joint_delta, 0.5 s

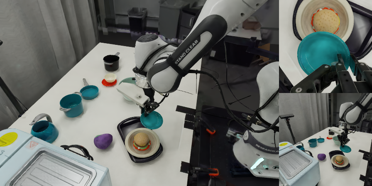R joints 27 3 -29 -145 4 148 111, 460 -19 159, 0 2 -100, 89 -45 -1, 17. Camera 327 517 751, 21 -73 -65, -96 -28 0

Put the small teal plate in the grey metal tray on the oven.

R536493539594479401601483
